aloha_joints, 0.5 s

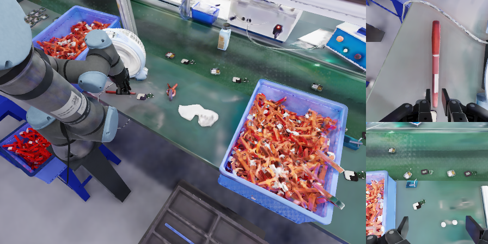R joints -72 -54 -112 -78 82 15, 373 -535 409, 46 0 -89, 2 -100 1, 88. L joints -63 -73 -158 -26 87 -91, 313 476 26, 21 6 -98, 86 46 22, 22. Camera -88 -82 698, 48 30 -82, 54 -84 0
[-1.093, -1.282, -2.758, -0.456, 1.527, -1.584, 0.25, -1.255, -0.935, -1.960, -1.360, 1.427, 0.260, 1.00]

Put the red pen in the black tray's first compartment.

[-1.095, -1.322, -2.766, -0.410, 1.528, -1.584, 0.25, -1.255, -0.935, -1.960, -1.360, 1.427, 0.260, 1.00]
